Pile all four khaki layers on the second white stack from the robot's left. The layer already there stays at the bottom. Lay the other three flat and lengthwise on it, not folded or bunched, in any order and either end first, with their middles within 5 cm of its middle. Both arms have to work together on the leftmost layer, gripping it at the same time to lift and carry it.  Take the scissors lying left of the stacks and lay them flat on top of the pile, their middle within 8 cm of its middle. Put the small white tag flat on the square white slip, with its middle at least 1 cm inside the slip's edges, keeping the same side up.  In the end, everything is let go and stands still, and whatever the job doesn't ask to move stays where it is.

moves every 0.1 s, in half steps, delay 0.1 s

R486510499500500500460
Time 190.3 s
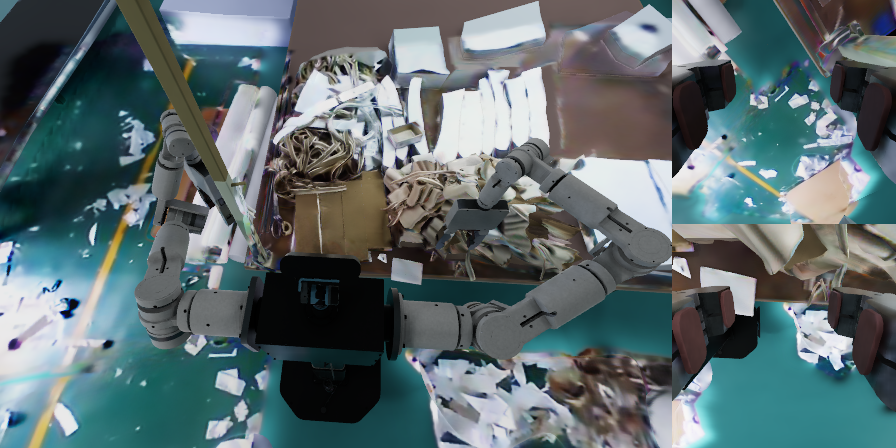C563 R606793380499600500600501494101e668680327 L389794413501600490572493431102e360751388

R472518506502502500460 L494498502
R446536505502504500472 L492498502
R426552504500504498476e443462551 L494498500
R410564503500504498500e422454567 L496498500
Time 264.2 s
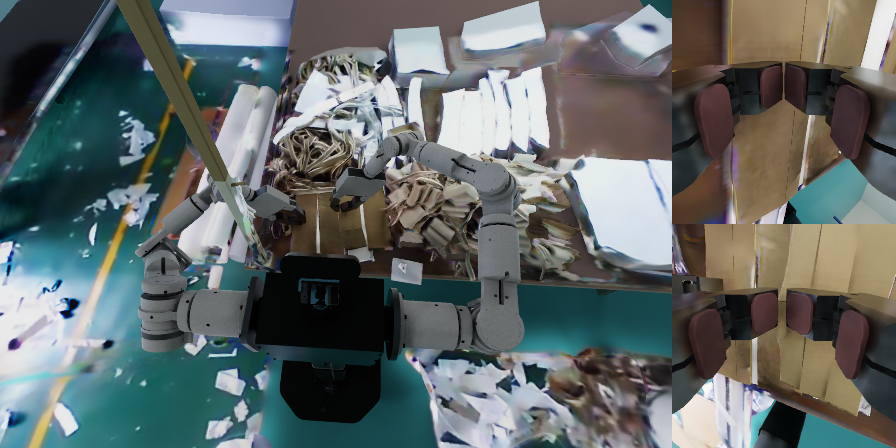C563 R502820434465594505594535507013e600690378 L463844432561579504579439505015e342775367

R492496498
hold
hold
hold
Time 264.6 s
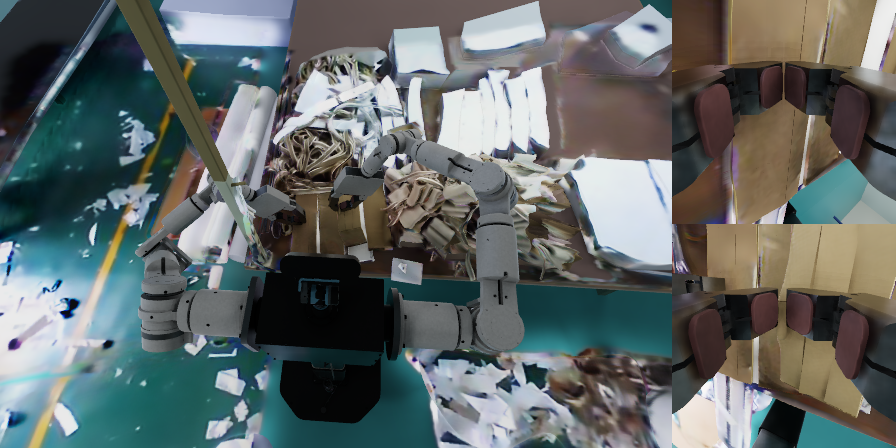C563 R501819434466594504594534507013e598690378 L463844432561579504579439505015e342775367

hold
R502498500
R502496502
R504492502
R506490500
R508488502
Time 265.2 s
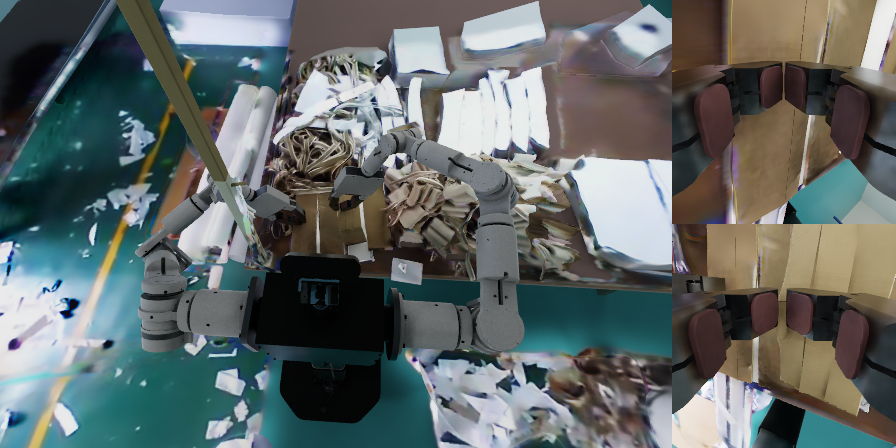C563 R501818434466594504594533508013e598689378 L463844432561579504579439505015e342775367

R508486502
R508486502
R508486502
R504490502
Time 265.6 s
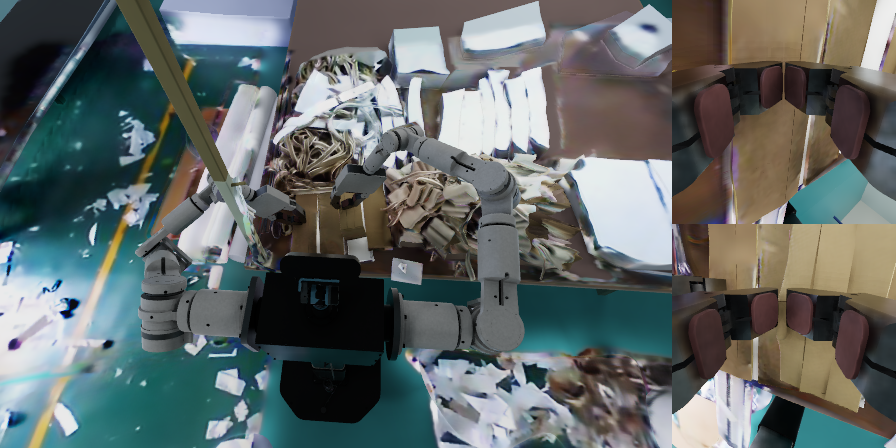C563 R503816434466594505594533508013e599688377 L463844432561579504579439505015e342775367

R502494502
hold
hold
hold
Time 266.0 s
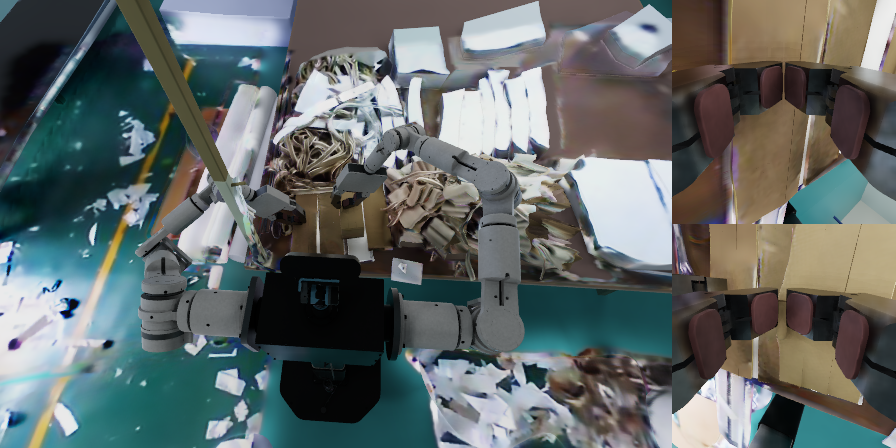C563 R503815434466594504594533508013e600687377 L463844432561579504579439505015e342775367

hold
hold
hold
hold
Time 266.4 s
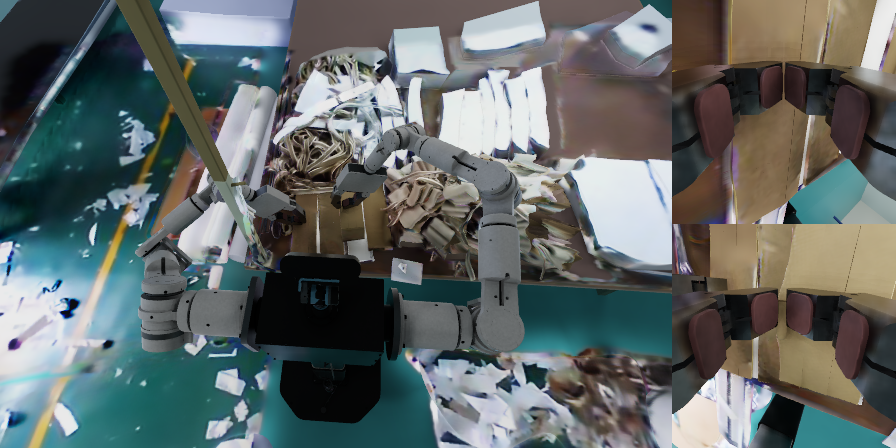C563 R503815434466594504594533508013e600687377 L463844432561579504579439505015e342775367

hold
hold
hold
L500494502
L500486502
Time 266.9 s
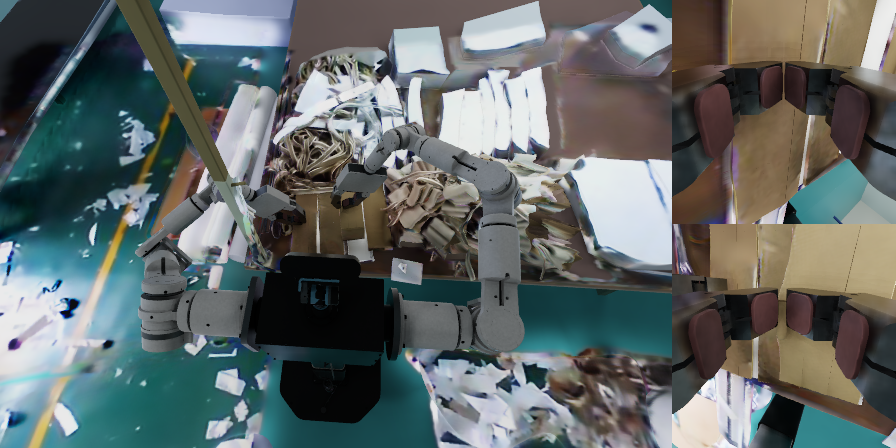C563 R503815434466594504594533508013e600687377 L463844432561579504579439505015e342775367

L498478504
L496474504
L491476517
L486478527504502500500
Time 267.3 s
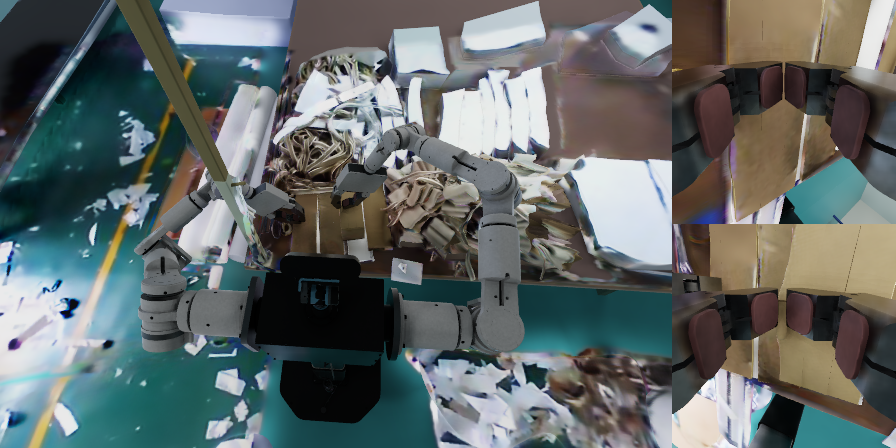C563 R503815434466594504594533508013e600687377 L462840433561579503579439505015e342773369

L477478543506504500500
L471478554506504500500e499468520
L469476558506502502500e499468520
L467480556506502502500
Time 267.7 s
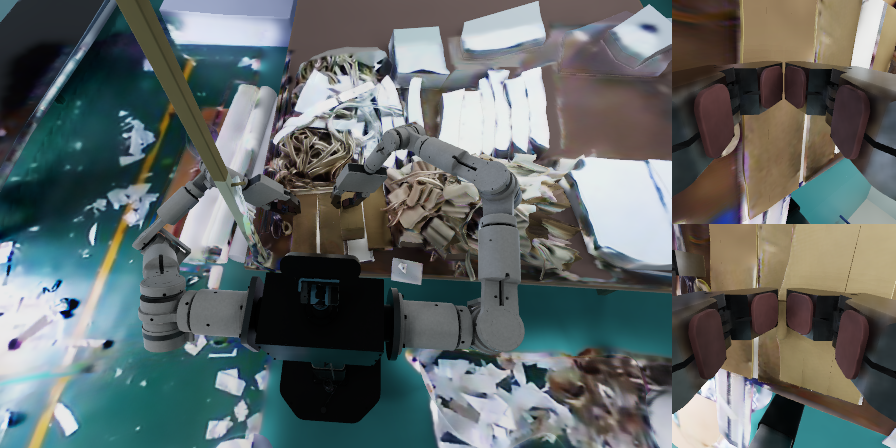C563 R503815434466594504594533508013e600687377 L456836442561579505579439501015e342768372

L477486543506502500500
L484490531
L493494514
L498496504
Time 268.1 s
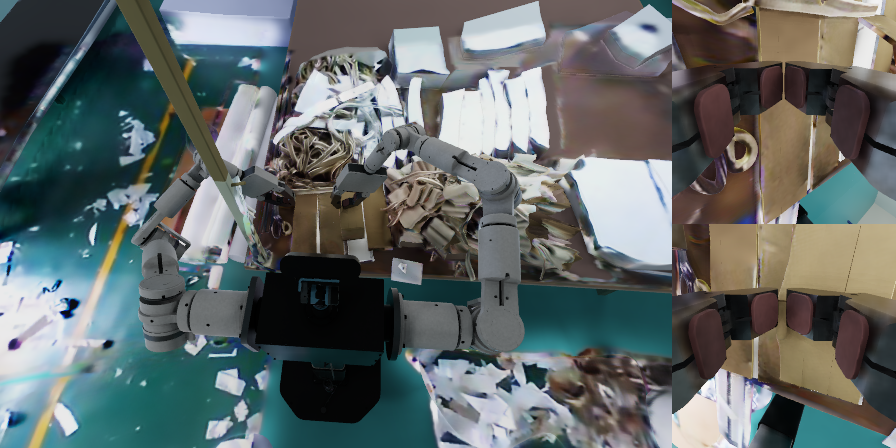C563 R503815434466594504594533508013e600687377 L451834450560580507580440498015e342765374

hold
hold
R500500500500502500500
R498500500500504500500
R496502498500506500500
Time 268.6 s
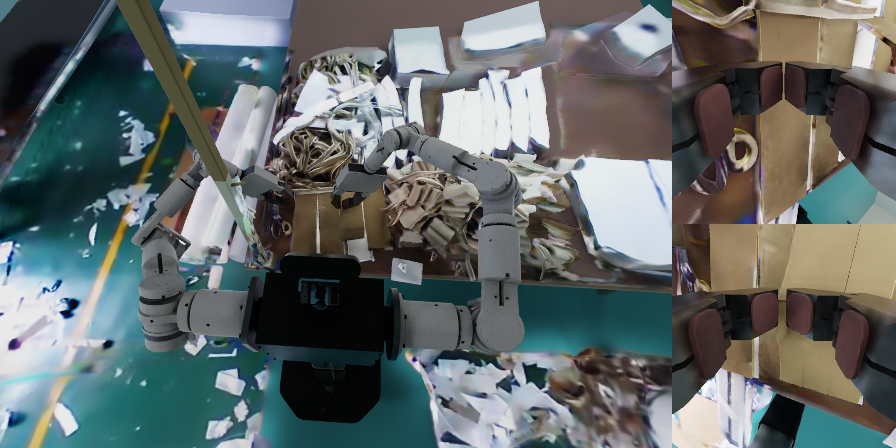C563 R503814434466594505594533507013e600687376 L450833451560579507580440498015e342764375

R494502498500508500500
R492502498500512500500
R490502501502514500500
R492504498502514498500
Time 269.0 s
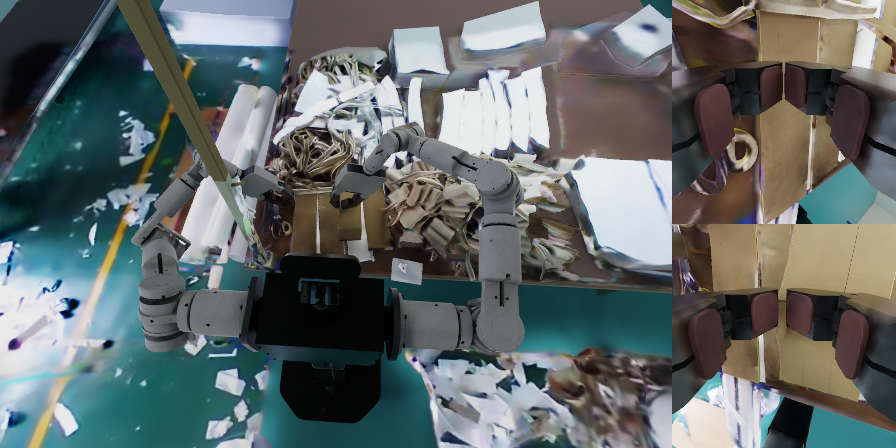C563 R502814434466594507594534500013e599685376 L450833451560579507580440498015e342764375

R492504496500516498500
R490502499500516500500
R490502499500514500500
R490504499500514500500
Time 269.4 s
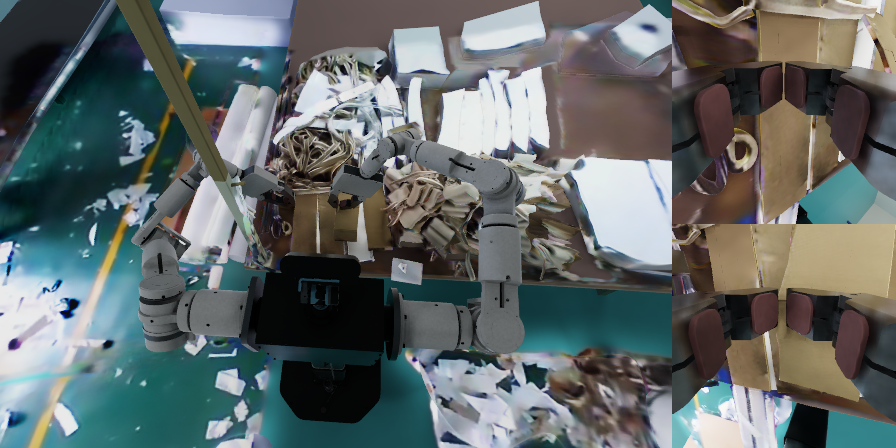C563 R500815434468594511594533489012e597682374 L450833451560579507580440498015e342764375

R490504499500514500500
R492504498500512500500
R494502498500510500500
R496502498500508500500
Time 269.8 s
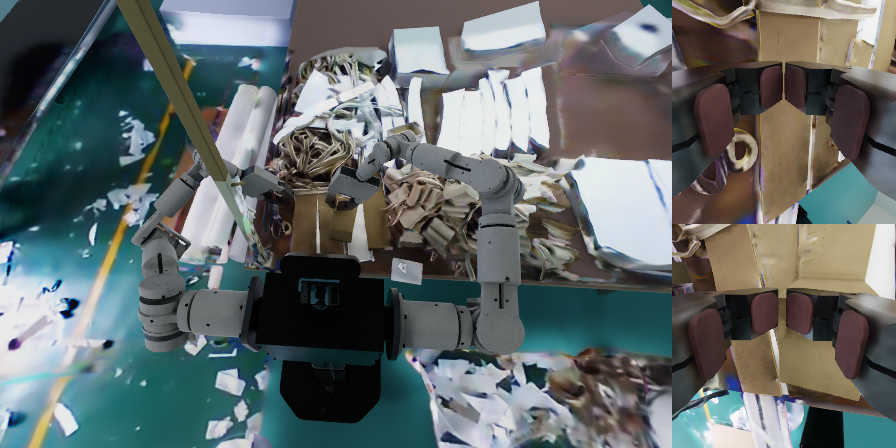C563 R498816434469594514592533480012e594680373 L450833451560579507580440498015e342764375

hold
hold
hold
hold
hold
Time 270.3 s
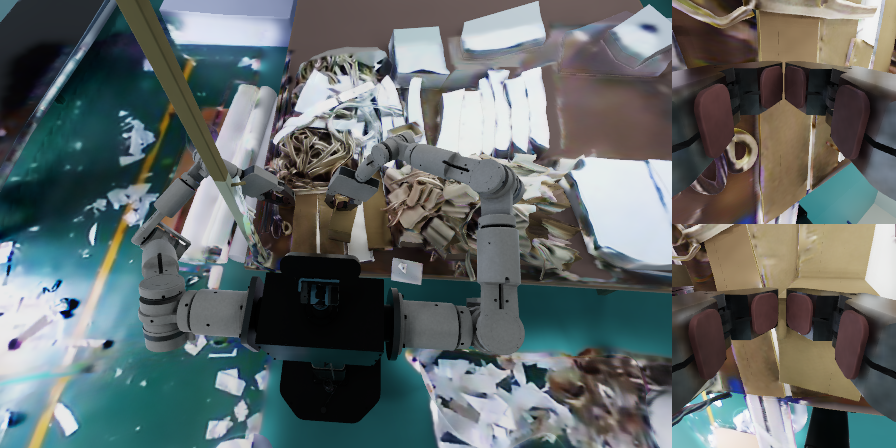C563 R498816434469594515592533478012e593679373 L450833451560579507580440498015e342764375

R498500500
R498498500502498500500
R496496498504494500500
R494496496506492500500
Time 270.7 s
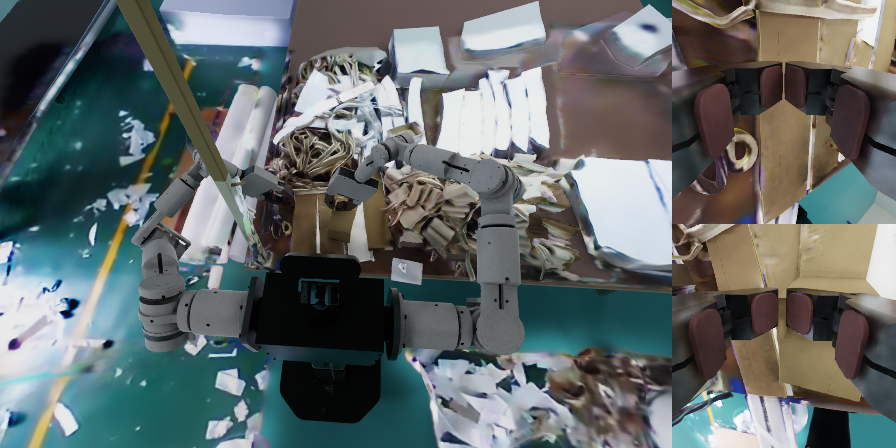C563 R497815434469594515592534479012e593679372 L450833451560579507580440498015e342764375

R492494496508490500500
R492494496510490497500
R492492496510488499500
R492492496510486499500
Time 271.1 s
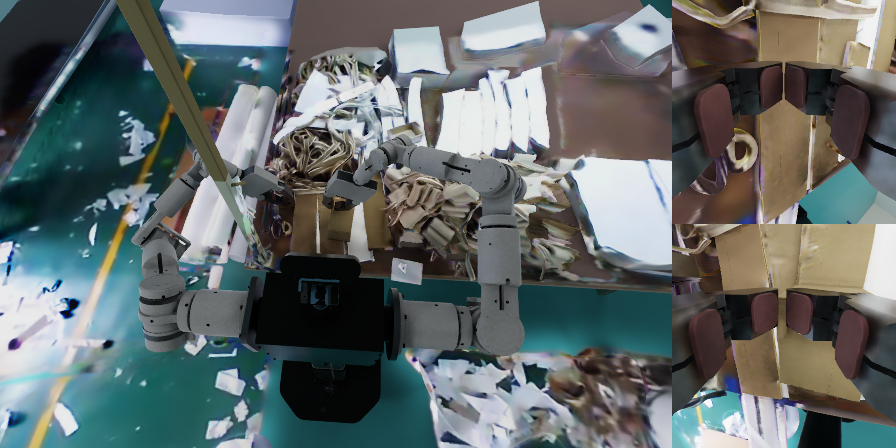C563 R495814433469593519593534488012e593677371 L450833451560579507580440498015e342764375

R492492496510488499500
R490492497510490499500
R492494496510490499500
R494494498510490499500
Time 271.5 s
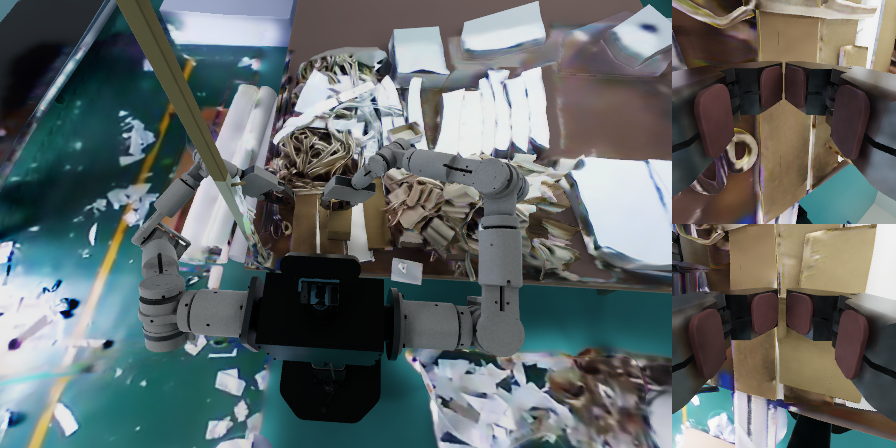C563 R493813431467592523594534499012e593674369 L450833451560579507580440498015e342764375

R496496498508494500500
R498496498508496500500
R498500498508498500500
R500502500506498500500
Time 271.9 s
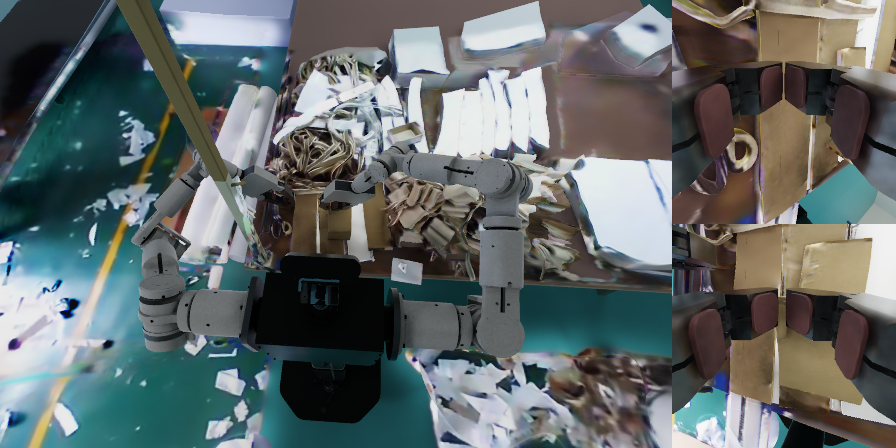C563 R492812432466590527594534505012e593672368 L450833451560579507580440498015e342764375

R502506500506498500500
R500508500506500500500
R500508498
R498506498504500500500
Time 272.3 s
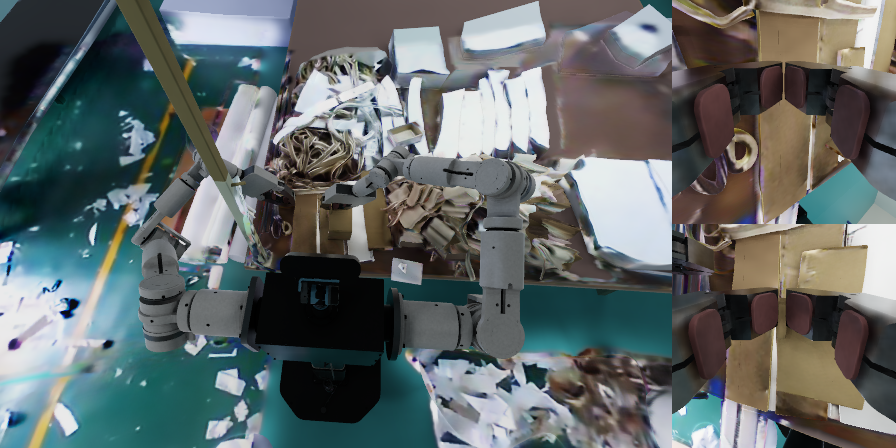C563 R493813432466589531594534506012e592670366 L450833451560579507580440498015e342764375

R498506504
R500504508
R499502518
R499502524
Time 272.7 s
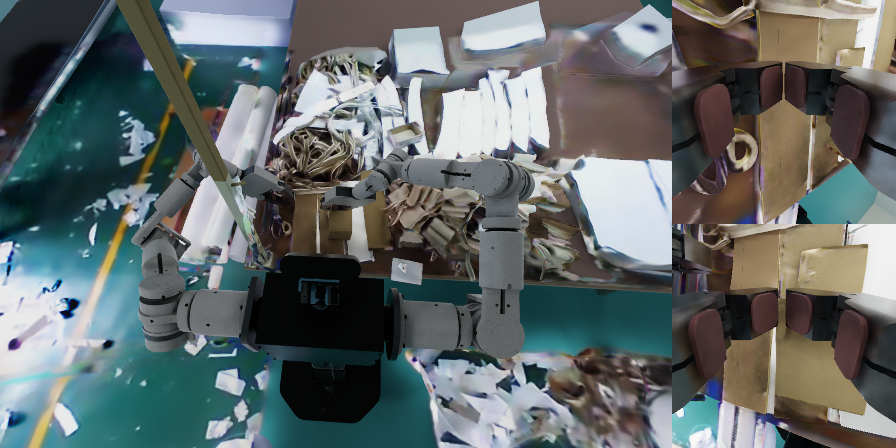C563 R493815433467589532594533506012e591670366 L450833451560579507580440498015e342764375

R499504524
R497504522
R497504522
R499504520
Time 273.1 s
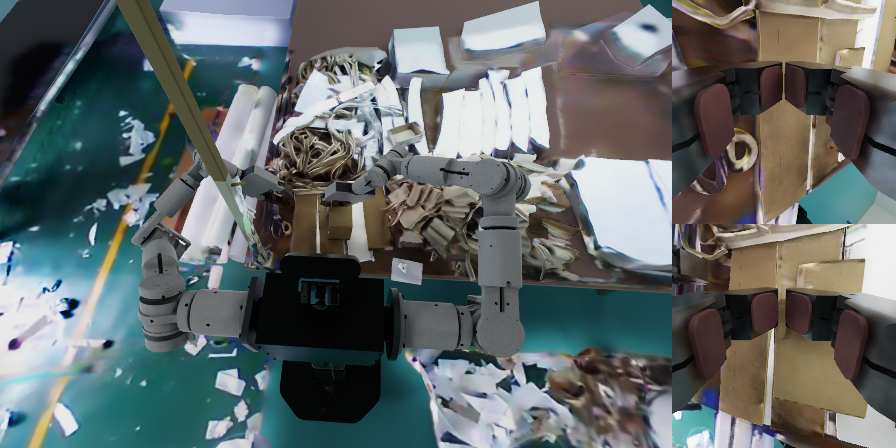C563 R493816438467589532594533507012e591674369 L450833451560579507580440498015e342764375

R499506520
R497506522
R497504520
R499504518
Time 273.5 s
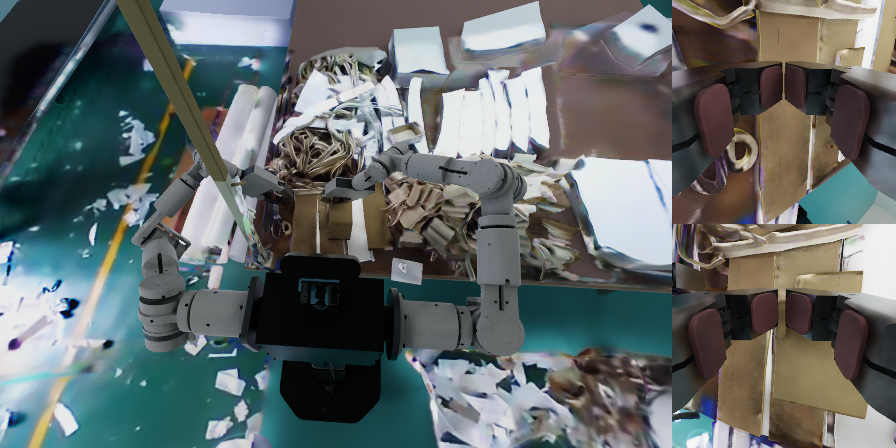C563 R493817443467589532594533507012e591677371 L450833451560579507580440498015e342764375

R499504512
R498502508
R498500504
hold
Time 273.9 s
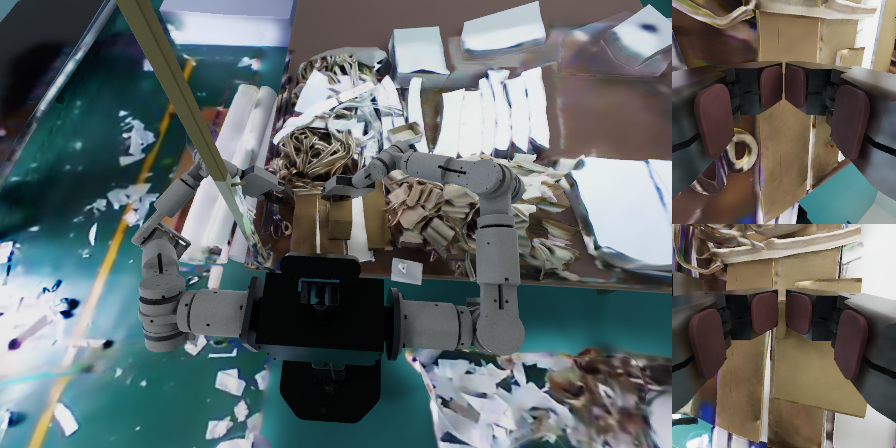C563 R493818445467589532594533506012e591679372 L450833451560579507580440498015e342764375

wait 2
R498500502
R498500504504498498500
R496500508510498497500
R495500512514500497500
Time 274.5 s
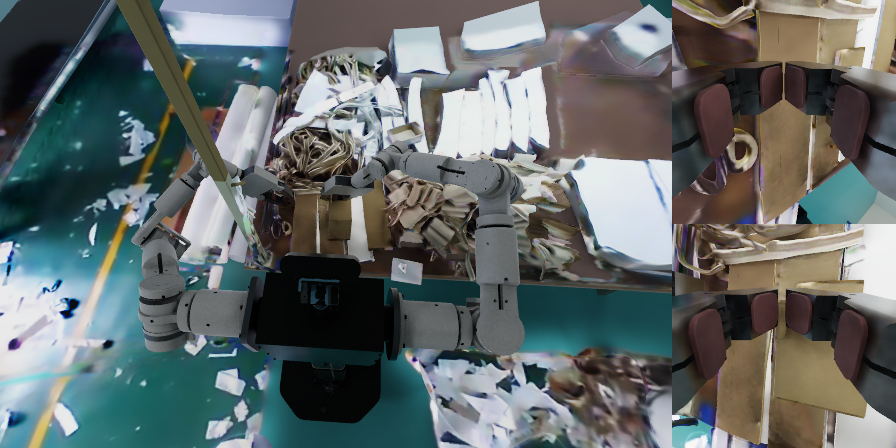C563 R492817446467588534594533508012e589678371 L450833451560579507580440498015e342764375

R495500512516500495500
R495500514516500495500
R493502514516500495500
R493502514518498495500
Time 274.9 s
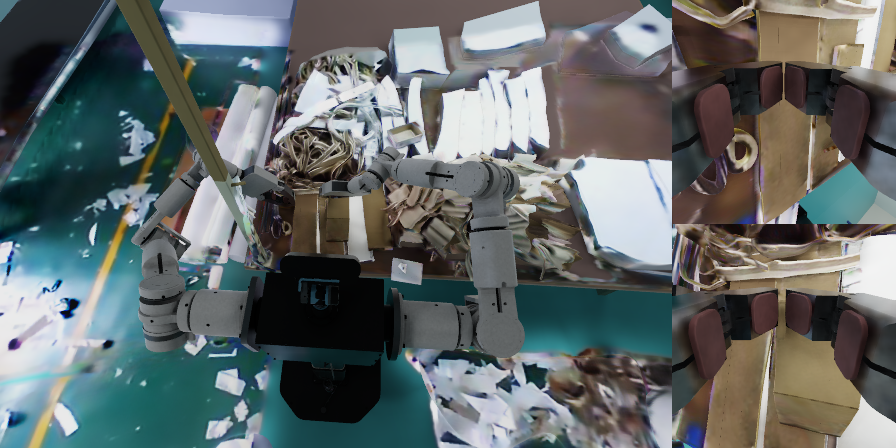C563 R491817450469584545595529510012e580673367 L450833451560579507580440498015e342764375

R495500514518498495500
R497500512514500495500
R496500508510500497500
R496500506508498498500
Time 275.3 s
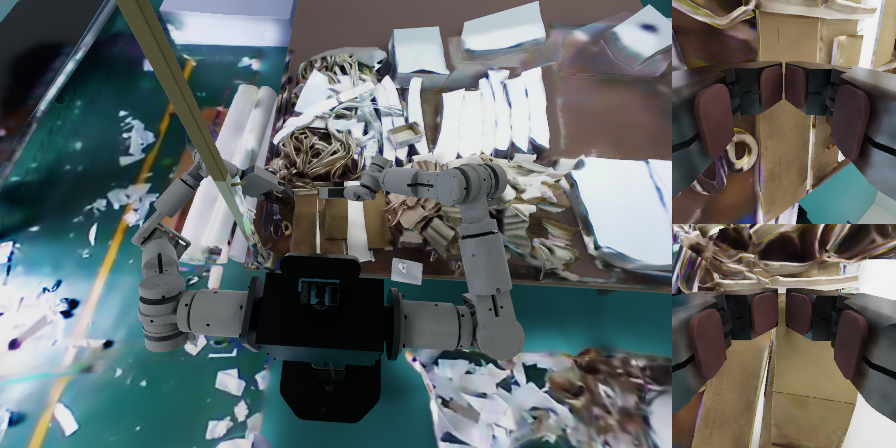C563 R489817453471579554596525514012e567670360 L450833451560579507580440498015e342764375

R500502500
R500502494
R499500490
R497498486
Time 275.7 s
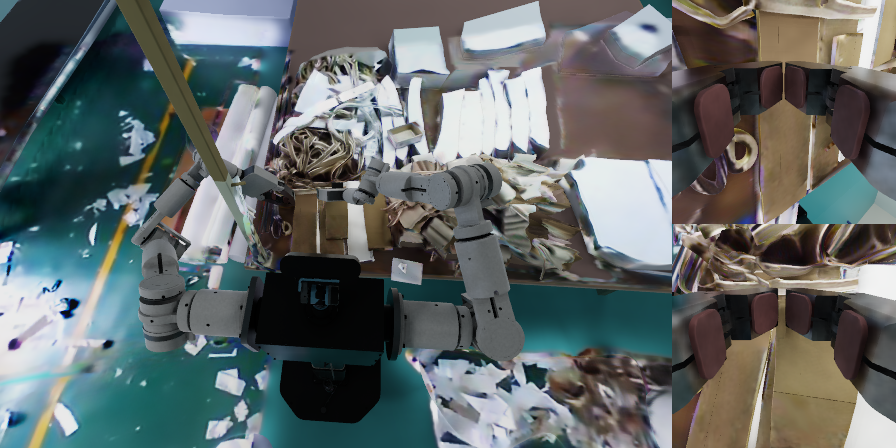C563 R489818452472578556596524515012e563669357 L450833451560579507580440498015e342764375

R497500482
R497500480
R499500476e491492487
R498500474e489490483
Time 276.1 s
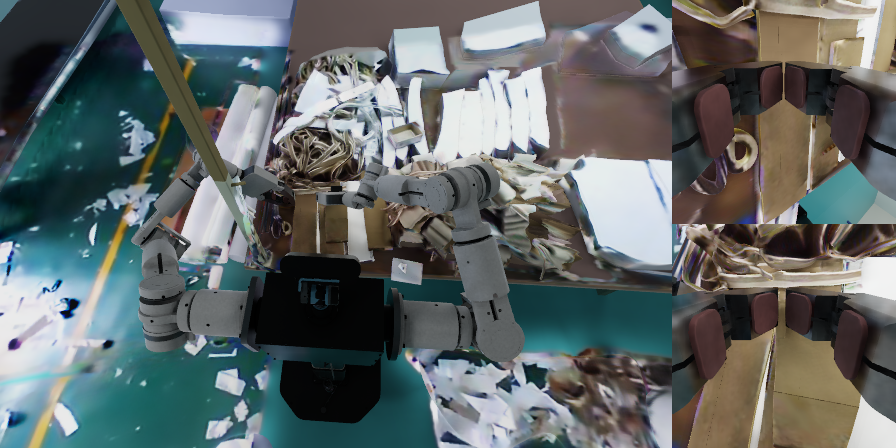C563 R489818448472578556596524515012e560667354 L450833451560579507580440498015e342764375

R494500470
R496500470
R496500470
R496500472
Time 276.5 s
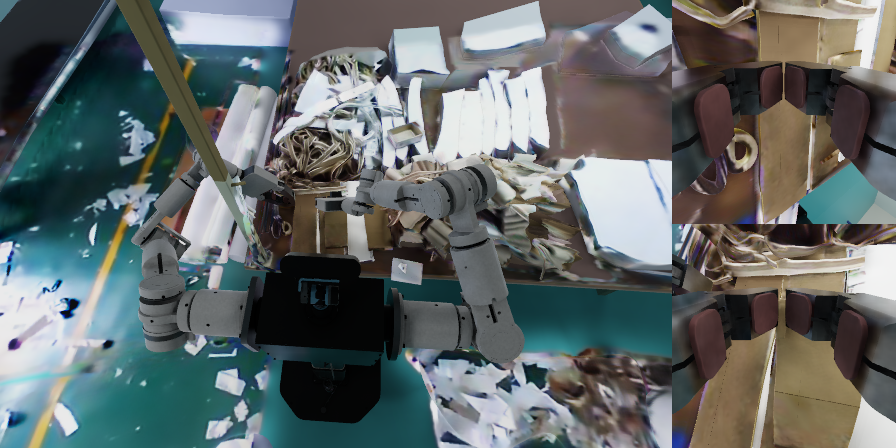C563 R488818442472578556596524515012e556664349 L450833451560579507580440498015e342764375

R499502476
R499502478
R499500484
R499500490
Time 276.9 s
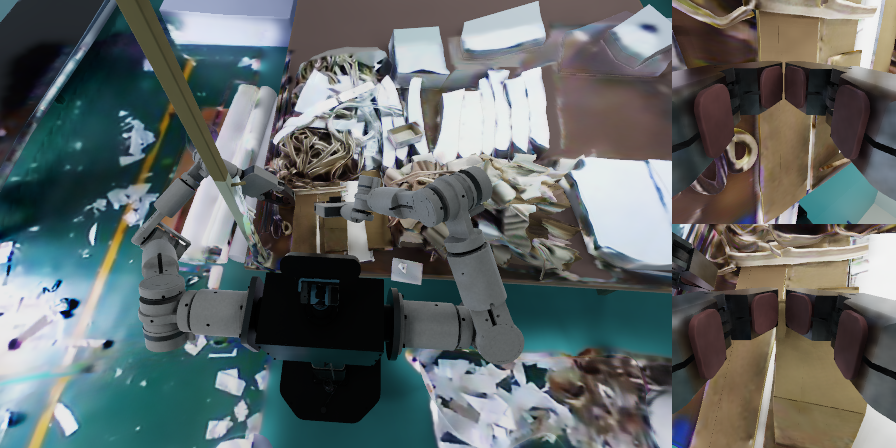C563 R487818436472578556596524516012e552663344 L450833451560579507580440498015e342764375

hold
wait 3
R500498498
R500498494
R501498488502502498500
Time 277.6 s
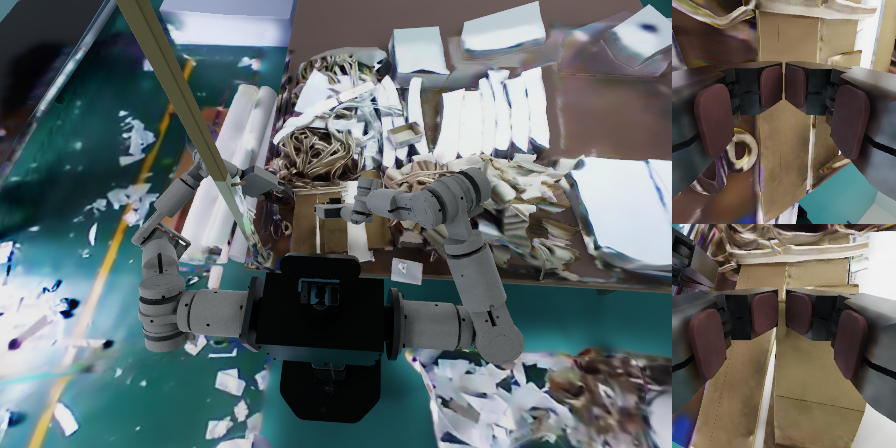C563 R487818435472578556596524515012e551662343 L450833451560579507580440498015e342764375

R501498484504504498500
R497498482
R495498480506502498500
R495500476506500498500
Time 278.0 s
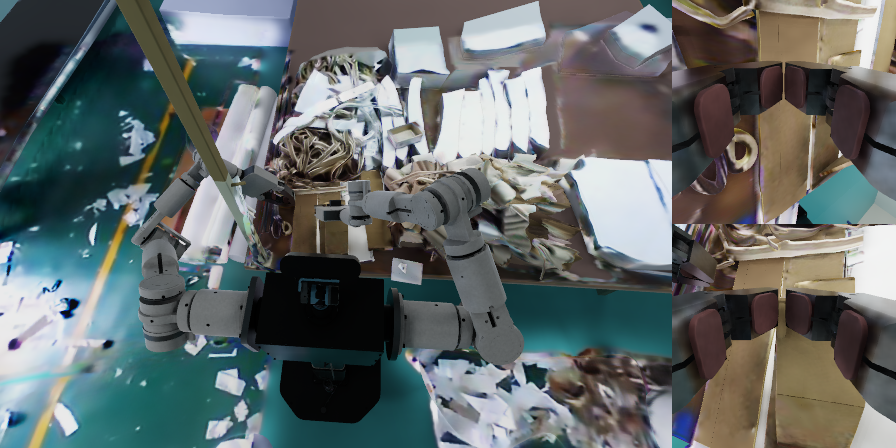C563 R488817432474578557597523512012e551661342 L450833451560579507580440498015e342764375

R486500473e513502515
R494504470e511500511
R496506468
R498508472500500498500
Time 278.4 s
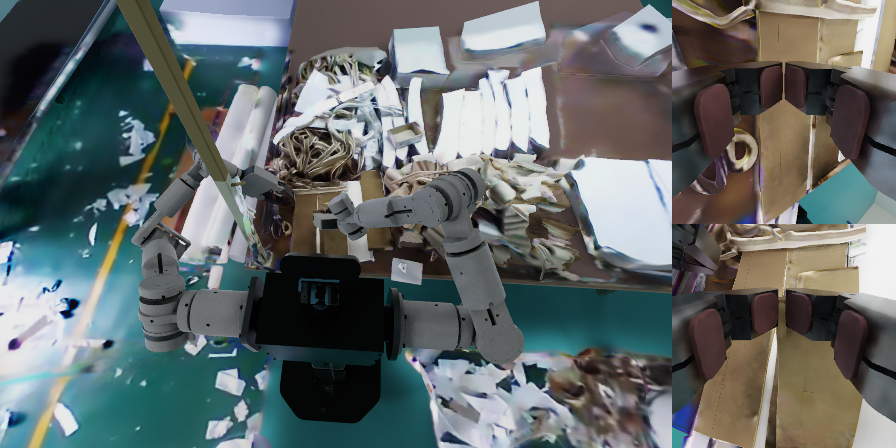C563 R487818426475578558597522513012e552662344 L450833451560579507580440498015e342764375

R498508474e511506517
R498512472496498498500e530510534
R496518468492498498500
R499518476488502499500
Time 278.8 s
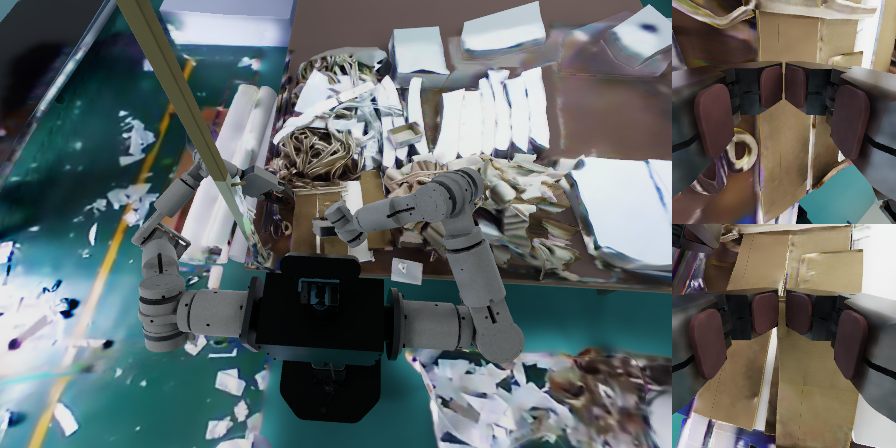C563 R487821420476579556597520515012e555664349 L450833451560579507580440498015e342764375

R499518476484500497500e564530568
R501518482484502499500e575538576
R499520480484502501500
R497514484486500501500
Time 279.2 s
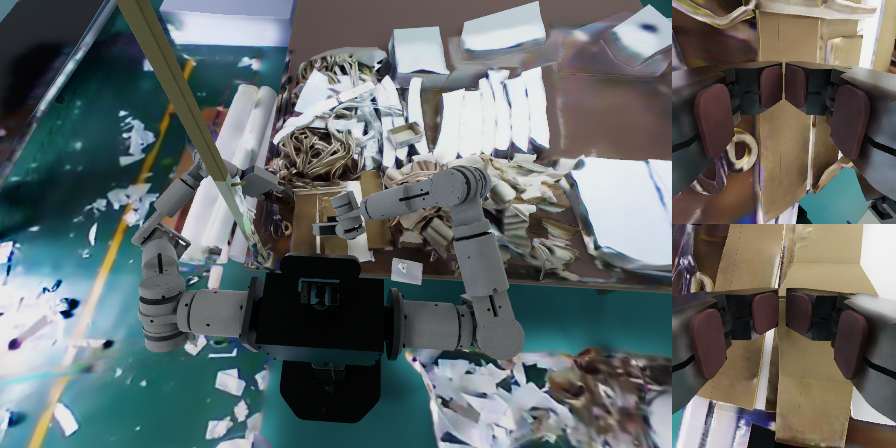C563 R487825414478585547597519513013e565669359 L450833451560579507580440498015e342764375

R500508492490502501500
hold
Re511508509
Re508506508
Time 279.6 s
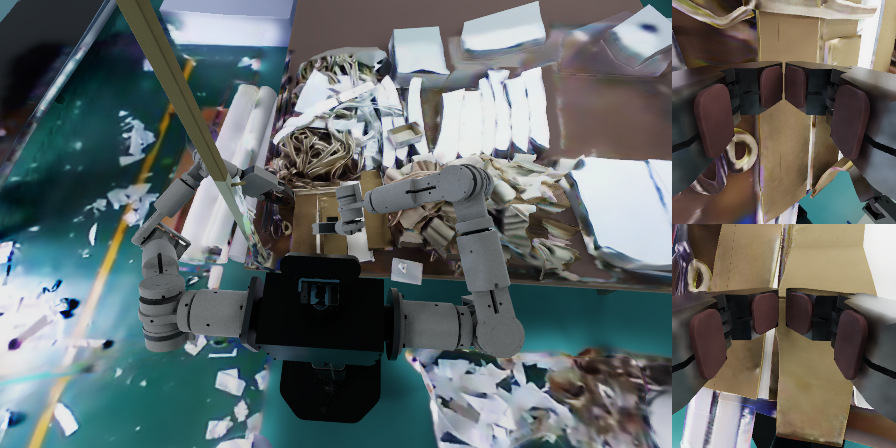C563 R487827413478588542597520511013e570673364 L450833451560579507580440498015e342764375

hold
hold
hold
R500504502
R498508504496498500500
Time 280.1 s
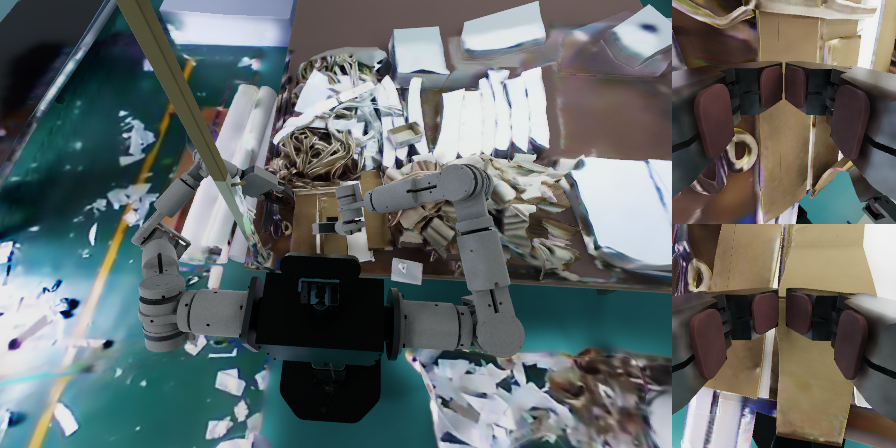C563 R487827413478588542597520511013e572674366 L450833451560579507580440498015e342764375

R498514508490498499500e534540536
R499520512488500499500
R495526512484502499500
R495528514484500499500
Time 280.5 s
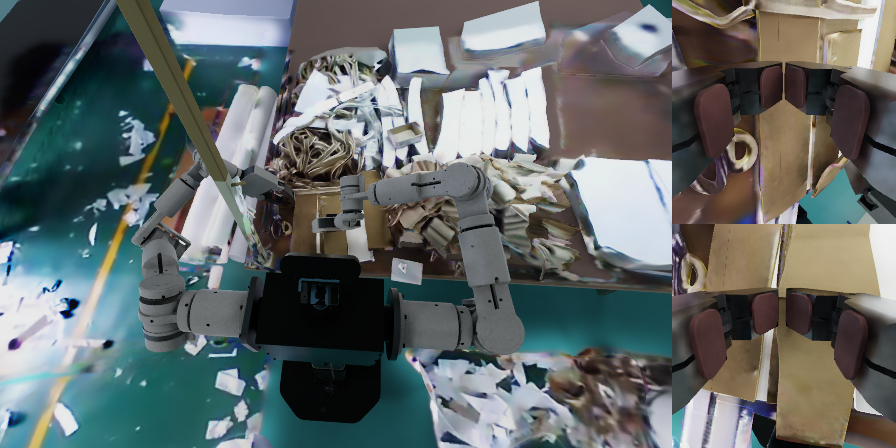C563 R486830415478591536598519511013e577682372 L450833451560579507580440498015e342764375

R495526514484500499500
R495522514484502499500
R495520516486502499500
R497518518488502499500
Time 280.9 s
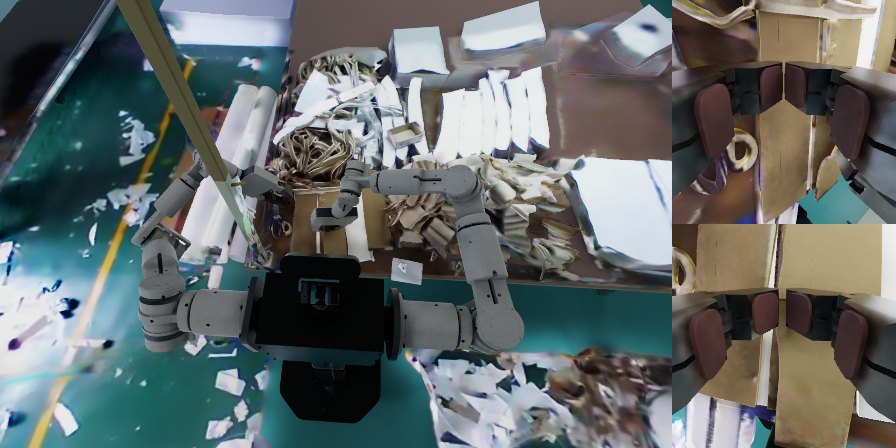C563 R485835418480595525598519509013e580694378 L450833451560579507580440498015e342764375

R495514520488500499500
R495514522486500499500
R493514522486502499500e476524503
R493514520488502499500e468516498
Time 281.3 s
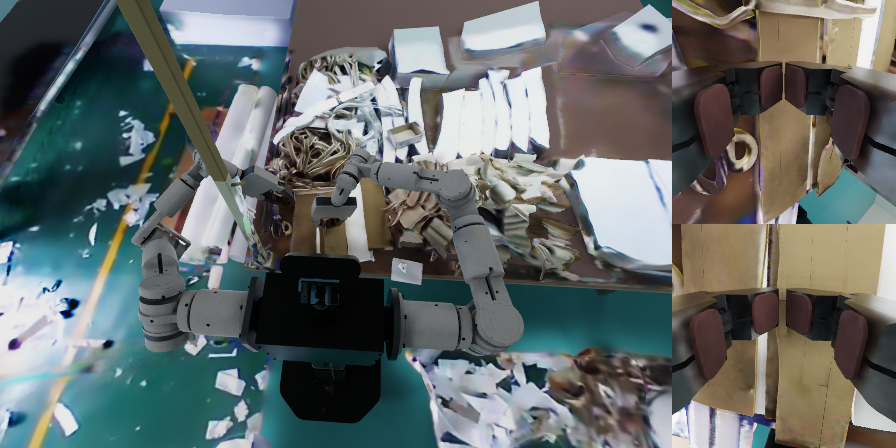C563 R486838423481597515598518506013e580703381 L450833451560579507580440498015e342764375

R499512522492502498500
R499512516492500498500
R497512512492500498500
R495512510492502498500
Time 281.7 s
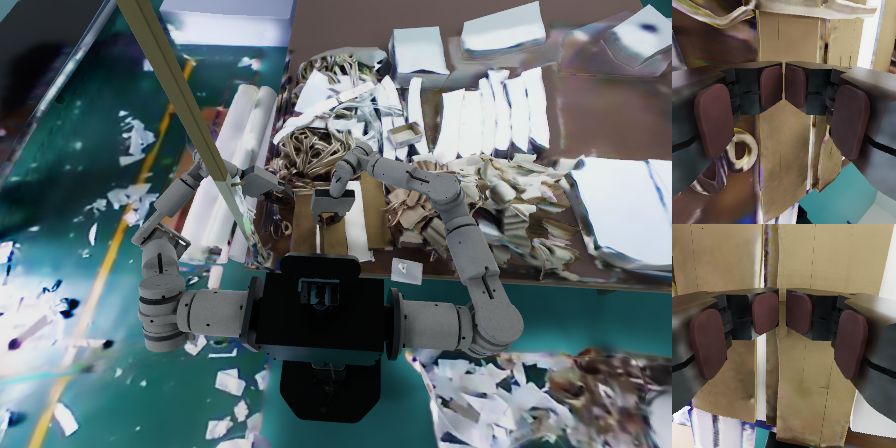C563 R486841428483598509598517505012e574708381 L450833451560579507580440498015e342764375

R497510510494500498500e463510492
R496508508494500498500e463506490
R505508510
R498504506
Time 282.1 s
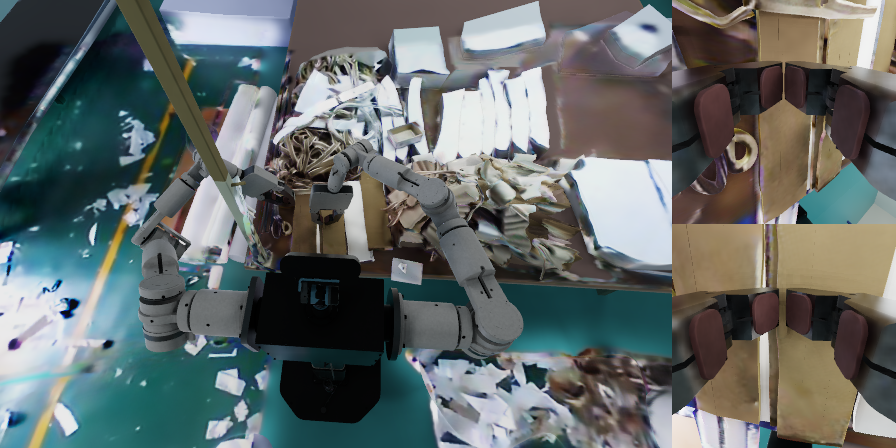C563 R485842430483599504599517503013e568711380 L450833451560579507580440498015e342764375

hold
hold
hold
hold
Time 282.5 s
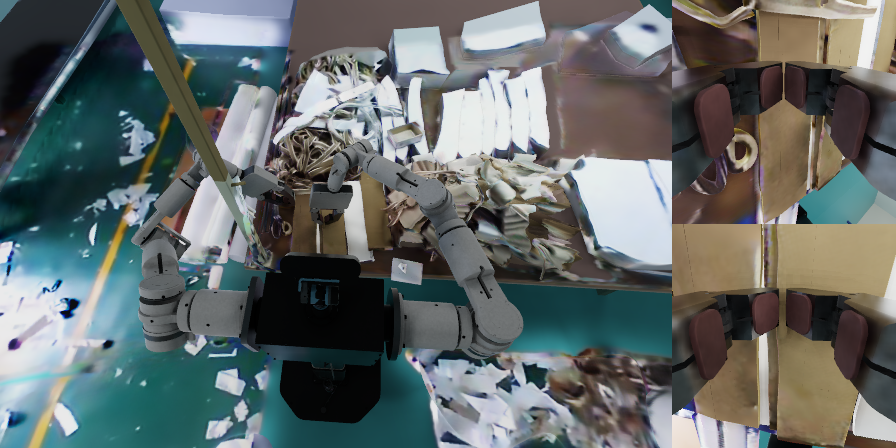C563 R485843431484599504599516503013e567712380 L450833451560579507580440498015e342764375

R498500500498500500514
R496496500498500498514
R496492500
R494490500
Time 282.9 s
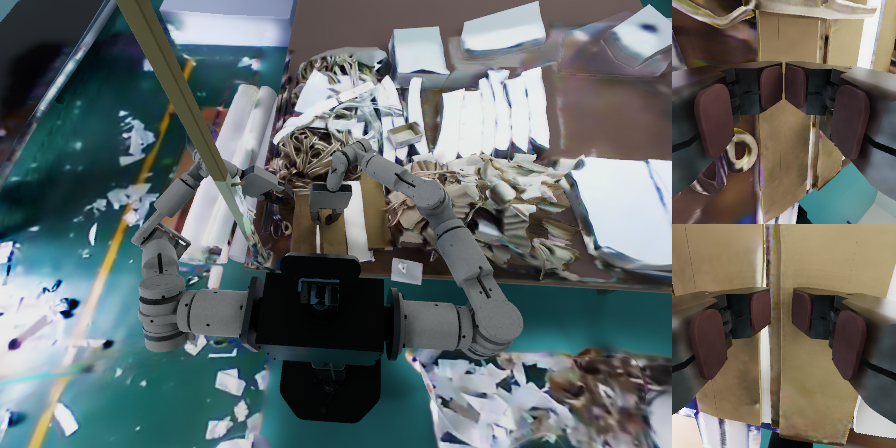C563 R484842430484599503599516503025e565712379 L450833451560579507580440498015e342764375

R498478502500500500513
R502466500500500502514
R508464500e510466495
R512468499e506466494
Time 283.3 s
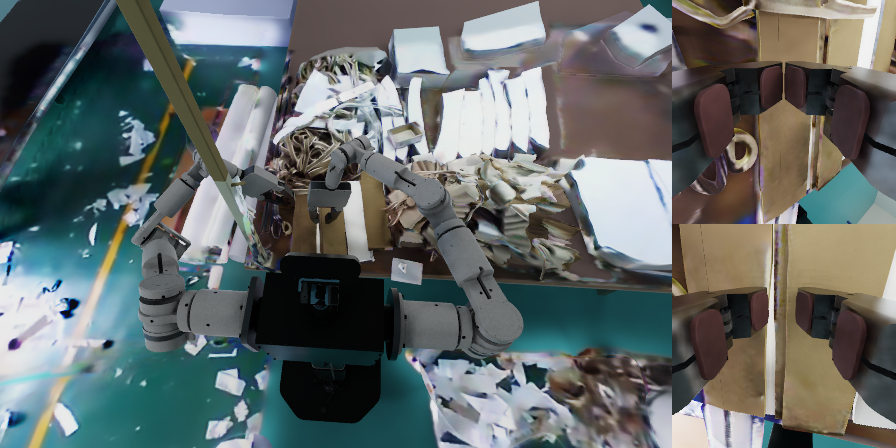C563 R483837429484599503599516504037e565709379 L450833451560579507580440498015e342764375

R532484504
R542496497500500496500
R566500492498498494500 L512500503500496500500
R584502491 L522500505498492498500
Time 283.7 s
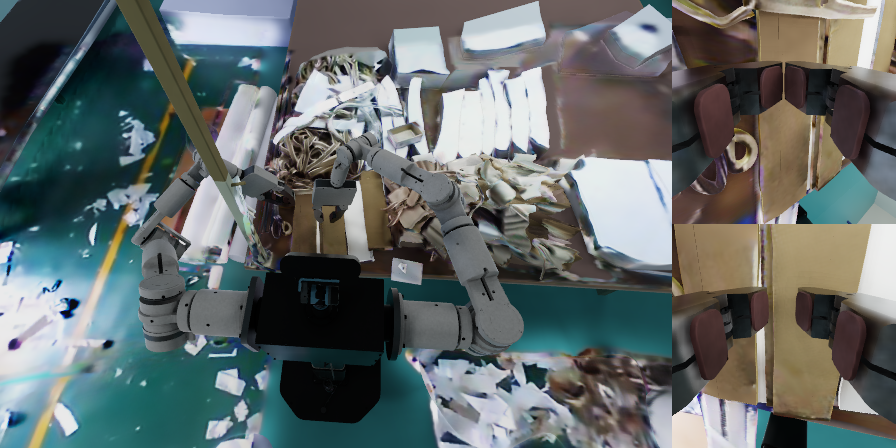C563 R490834429485599502599515504037e571703379 L450833451560580508580440499015e343765375

R600504490498500496500 L542500503496486496500
R607504488498500492500 L556502507496478494500
R603504488498498494500 L568500504496478494500
R597504488498498496500 L572502504494478494500
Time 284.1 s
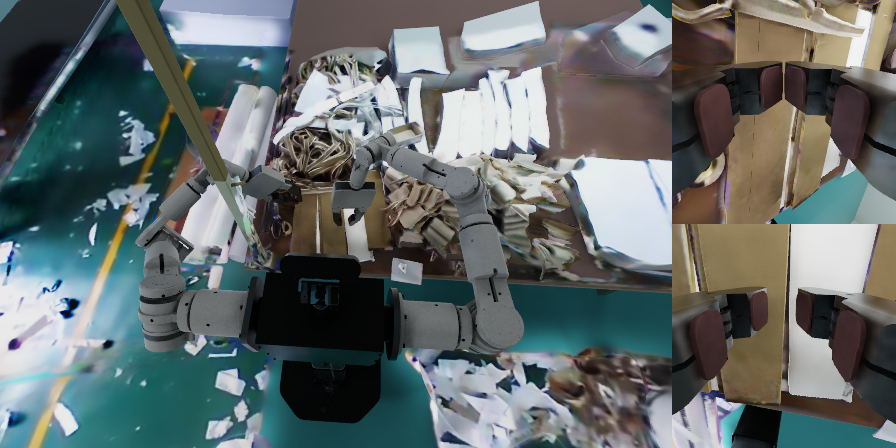C563 R511835425489599500599511505037e585697380 L460833453561578514577438512015e345768374

R580504493 L570500502496484494500
R562504496498500496500 L564500500498490496500
R542508497 L560508500
R526510500 L556516499
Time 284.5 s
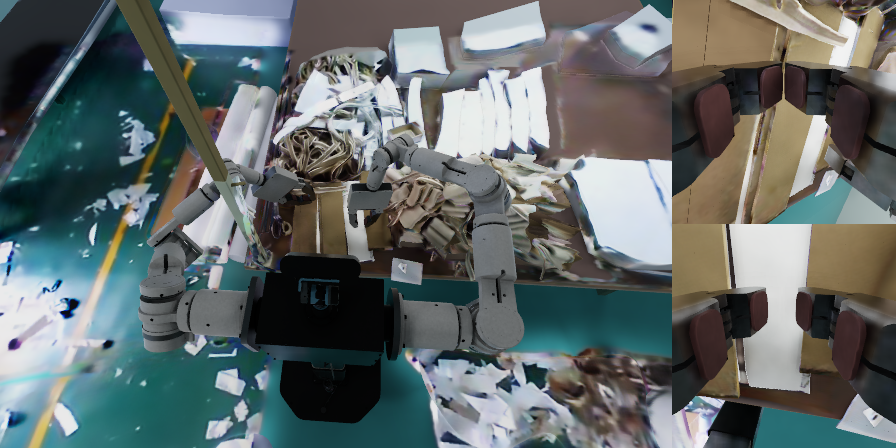C563 R526837424491600499599509505037e597695380 L474833454562576519573436522015e352773376

R522512499 L552526499
R518512501 L552532499
R512510501 L540528498
R508508500 L526520496
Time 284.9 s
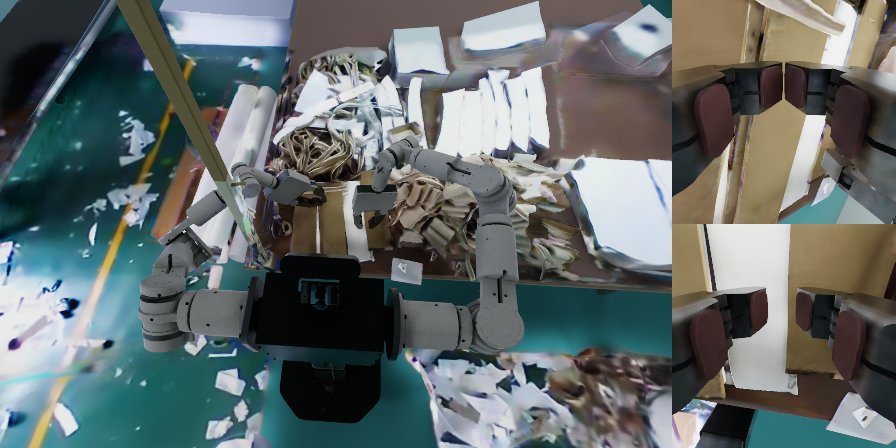C563 R531839424492600499600508505037e600695380 L485838454562576519573435522015e360776377

R504504500 L512510497
L504502498
hold
hold
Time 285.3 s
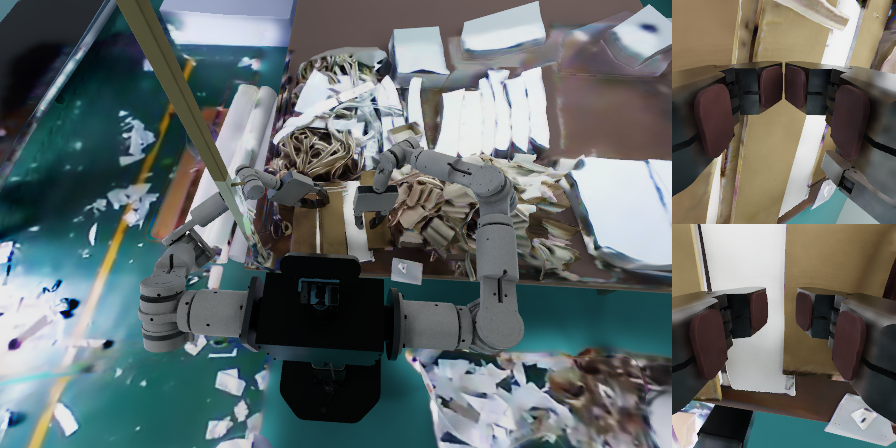C563 R531840424492600499599508506037e600695380 L487840454562576518573435522015e362777377

hold
L500502500
L500504500
L500506500
L500504500
L500504500
L500504500
